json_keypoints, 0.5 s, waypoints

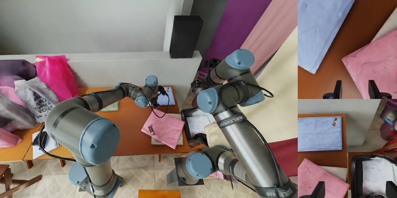R 371 -364 409, 43 0 -90, -1 -100 -1, 88. L 450 -103 134, 10 -11 -99, -85 -52 -3, 42. Camera -101 -34 919, 62 -3 -78, -4 -100 0
{"right": {"points": [319.6, -364.7, 517.4, 372.2, -310.7, 409.7, 370.6, -418.2, 408.8]}, "left": {"points": [437.4, -89.9, 253.2, 423.4, -118.8, 133.5, 475.9, -86.6, 135.4]}}

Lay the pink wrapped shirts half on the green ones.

{"left": {"points": [354.6, -32.2, 286.5, 367.4, -75.7, 171.2, 398.2, -22.3, 170.9]}}
